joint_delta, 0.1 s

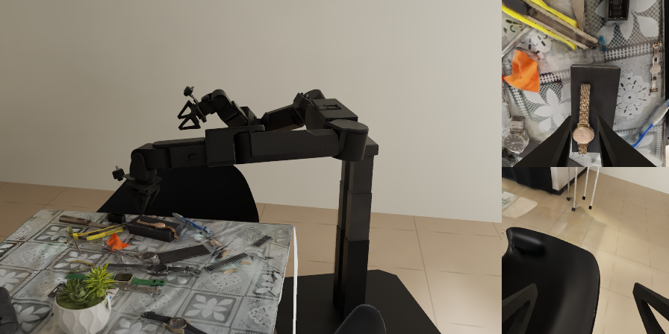R joints -56 44 39 -119 -28 -41 89, 612 -270 199, 86 -9 -51, -2 -99 14, 99. L joints 98 -24 -113 35 108 -24 -79, 758 268 87, 8 -6 -99, -54 -84 0, 27. Torso joints 160. Base. Camera 706 1943 819, -15 -93 -34, -99 16 0

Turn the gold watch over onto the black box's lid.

L510489500552500530506500 B500500500
